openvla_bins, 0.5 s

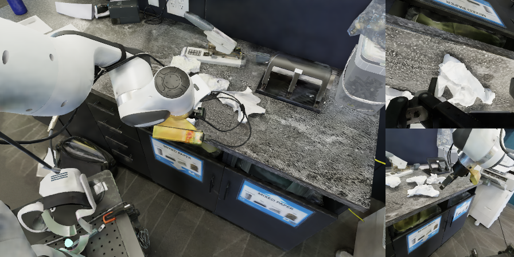R -33 -43 834, 3 14 99, -99 -13 5, 88. Camera 758, 0 -59 -81

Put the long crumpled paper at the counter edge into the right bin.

141 143 138 169 128 115 254
